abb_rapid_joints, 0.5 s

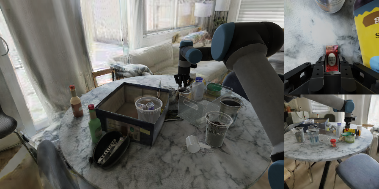R joints -211 -30 50 -110 -90 50, 784 -316 20, 0 1 -100, -99 -16 0, 23. Camera 107 520 520, 71 -53 -46, -61 -79 -3
MoveAbsJ [-211.2,-29.9,50.2,-110.0,-89.9,49.9], vmax, fine, tool0;
g_MoveTo 22.9;

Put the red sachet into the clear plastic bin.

MoveAbsJ [-211.1,-35.4,43.1,-97.8,-89.9,49.6], vmax, fine, tool0;
g_MoveTo 0.3;
